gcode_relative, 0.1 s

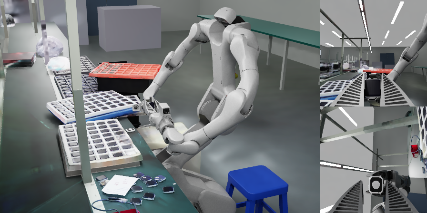R 389 -54 199, 30 88 37, 2 38 -92, 52. L 390 -5 228, 1 -97 22, -100 -1 0, 36. Camera 950 1690 861, -32 -88 -34, -94 34 0

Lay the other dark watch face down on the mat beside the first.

T1 G91 G1 X0.0 Y0.0 Z0.0 A0.0 B-0.2 C-0.1 S53.7
T2 G91 G1 X0.0 Y0.0 Z0.0 A0.0 B0.0 C0.0 S33.8
